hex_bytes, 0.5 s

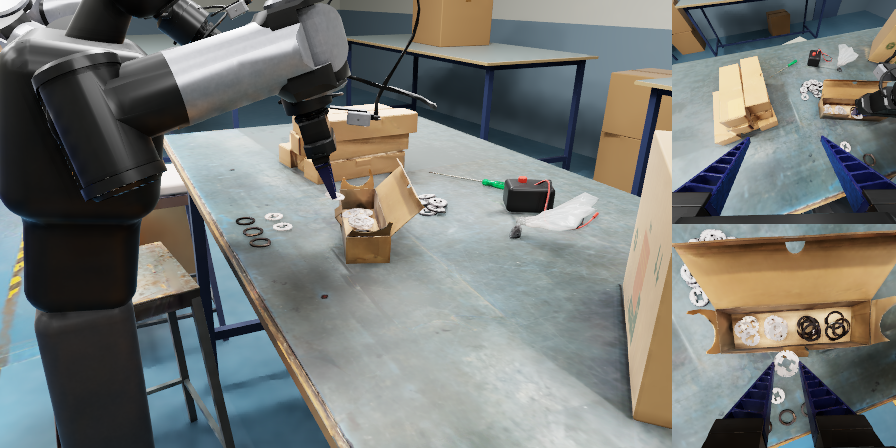R -6 354 1041, 34 94 0, 2 -1 -100, 36. L -167 180 1284, 80 59 11, 13 1 -99, 103. Camera 439, 0 38 93, 100 1 0

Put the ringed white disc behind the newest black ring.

7538457CA8117FE814BF5800800800800800800000
